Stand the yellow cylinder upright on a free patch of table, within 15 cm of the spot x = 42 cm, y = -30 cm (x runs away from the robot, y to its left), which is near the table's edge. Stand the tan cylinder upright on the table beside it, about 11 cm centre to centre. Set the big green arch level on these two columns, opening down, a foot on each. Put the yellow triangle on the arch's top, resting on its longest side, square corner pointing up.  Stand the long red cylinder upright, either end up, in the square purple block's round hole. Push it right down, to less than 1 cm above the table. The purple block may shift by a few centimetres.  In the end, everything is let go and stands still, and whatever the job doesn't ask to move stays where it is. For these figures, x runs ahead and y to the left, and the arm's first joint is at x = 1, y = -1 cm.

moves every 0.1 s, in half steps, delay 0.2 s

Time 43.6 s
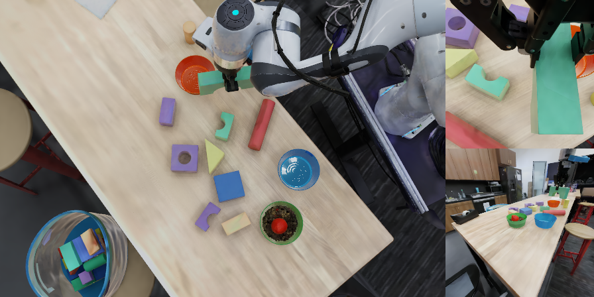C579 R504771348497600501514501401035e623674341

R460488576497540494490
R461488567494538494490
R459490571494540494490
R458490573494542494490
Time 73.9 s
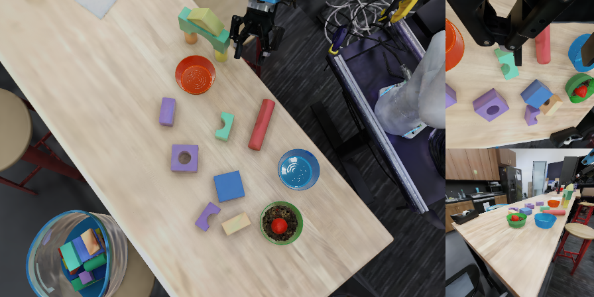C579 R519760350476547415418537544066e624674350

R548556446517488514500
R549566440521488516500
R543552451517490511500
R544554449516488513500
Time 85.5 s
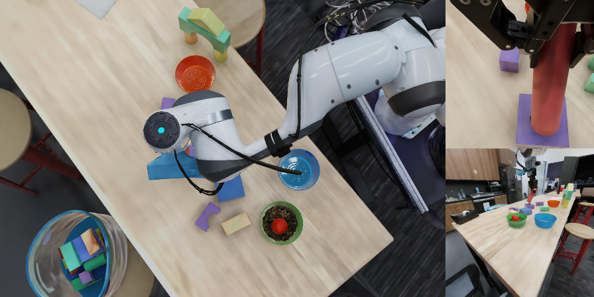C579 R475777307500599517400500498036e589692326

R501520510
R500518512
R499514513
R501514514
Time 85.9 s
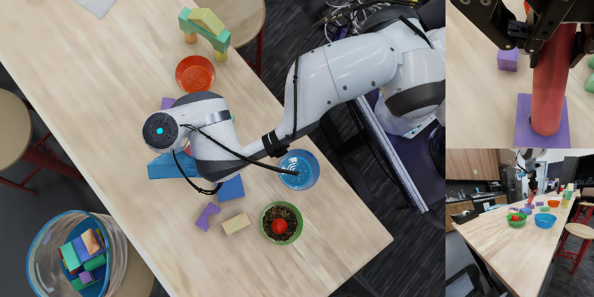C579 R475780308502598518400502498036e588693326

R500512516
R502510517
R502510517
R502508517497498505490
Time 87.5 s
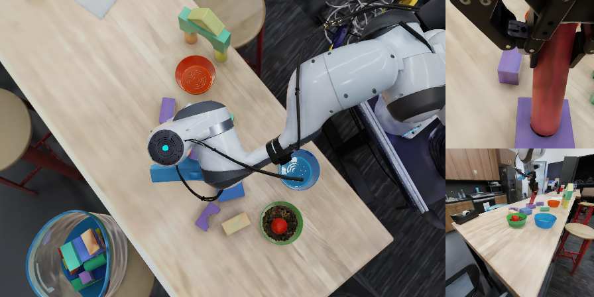C579 R475781311499595531400499498036e588693323

R497500489518500501490
R498500487518500501490
R496502486519500499490
R496502486519500499490
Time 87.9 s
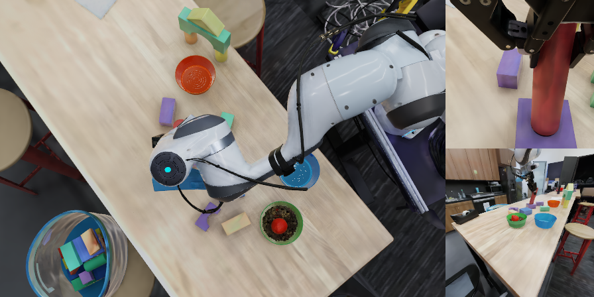C579 R475781309498592539400499498036e588695320

R494504485519500499490
R494504485518500501490
R494506485518500501490
R494506485518500501490
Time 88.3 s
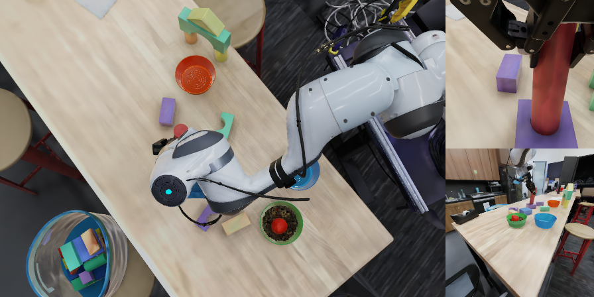C579 R476780307499587549400499498036e586698316

R494506485519500499490
R493508484519500499490
R493510484518500501490
R492514486516498500490
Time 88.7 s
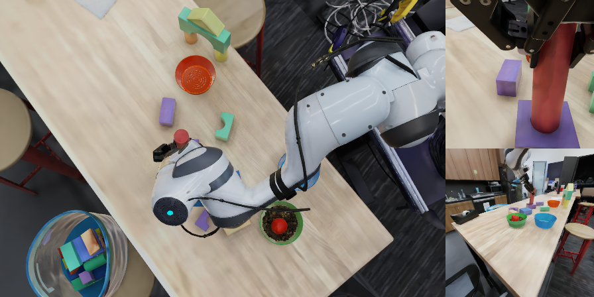C579 R476780305498583556400499498036e585701312

R493512492510498499490
R493510496
R493504501
R494502503
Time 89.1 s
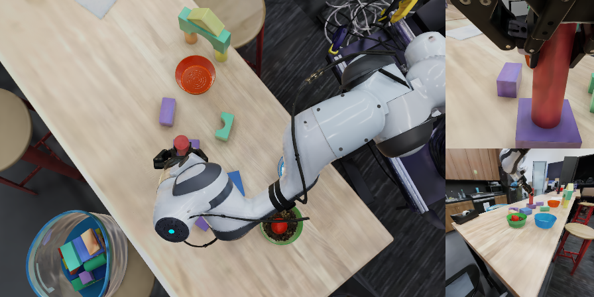C579 R476782302498577564400499498036e583705308

R495502502
R497504501
R497504501
R499504502
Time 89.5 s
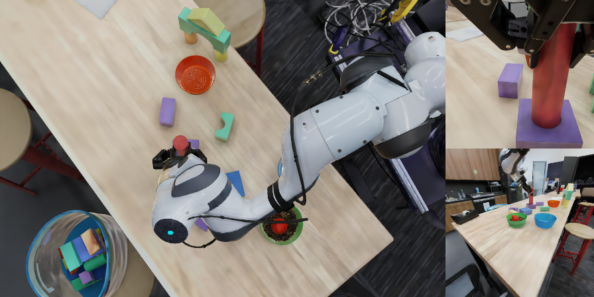C579 R475782303498577564400499498036e583706308

hold
hold
hold
hold
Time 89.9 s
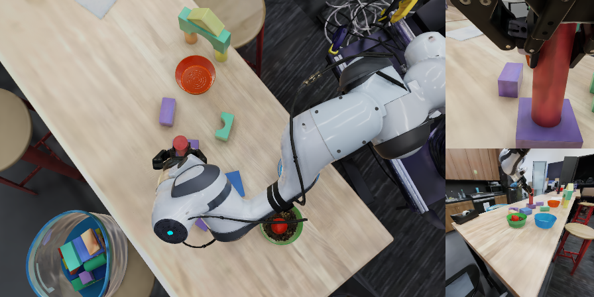C579 R475782303498577564400499498036e583706308

hold
hold
R499510497
R499518497
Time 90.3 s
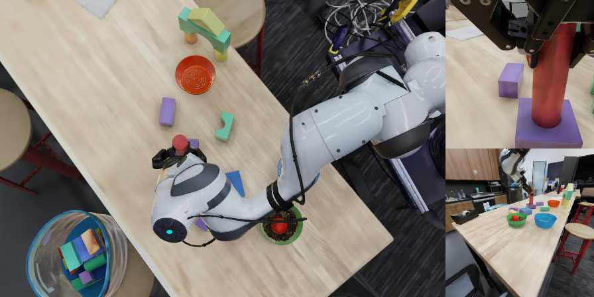C579 R475782303498577564400500498036e582706308

R499518497
R499522497
R499522497
R497522496
R497524496
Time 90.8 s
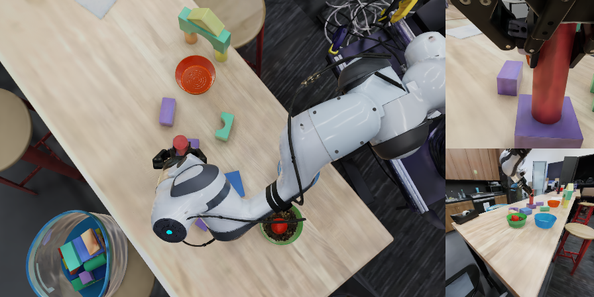C579 R475784303499576565400501498036e582707308

R497526496
R498522495
R500518496
R500512496
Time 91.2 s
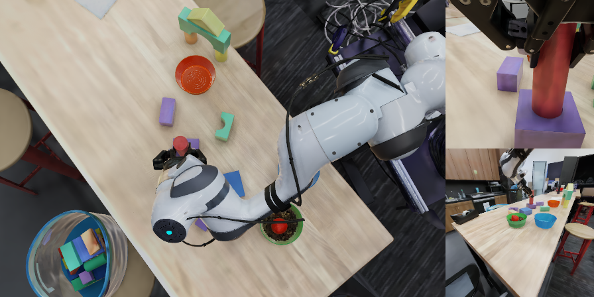C579 R475786303499576565400501497036e581708307

R500508496497502505490
R500508496497502505490
R500508496497502505490
R503508499
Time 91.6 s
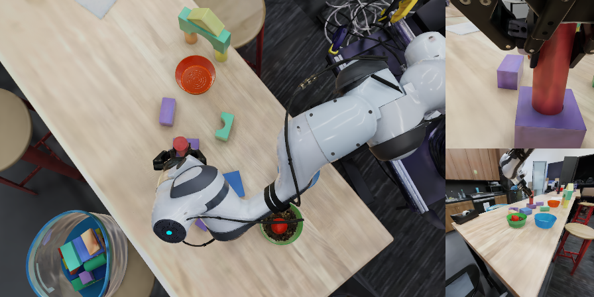C579 R475787303499576565400501497036e581708307

R504506500
R506504501
R506500501
R506500501
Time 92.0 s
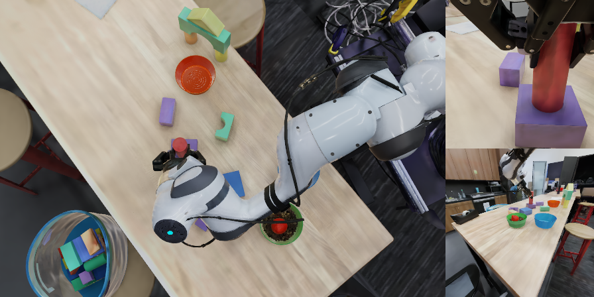C579 R474788303498577564400499498036e581708307

R506498501
R504498500
R504498500
hold
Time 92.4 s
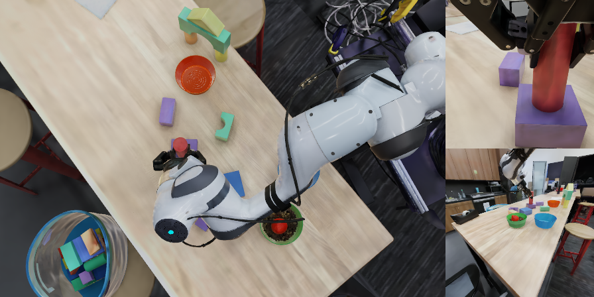C579 R475788303498577564400499498036e582708307

hold
hold
hold
hold
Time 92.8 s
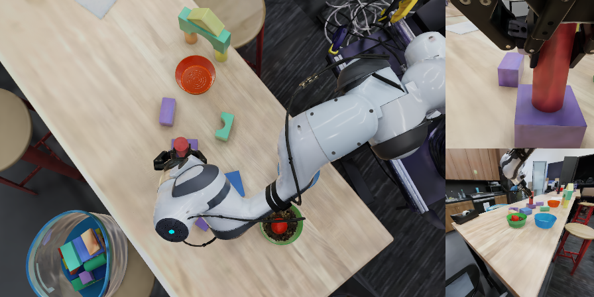C579 R475788303498577564400499498036e582707307

R501500498500500500534
R501500498500500500534
R501498498500500500534
R501498498500500500526
R498496499500500500517
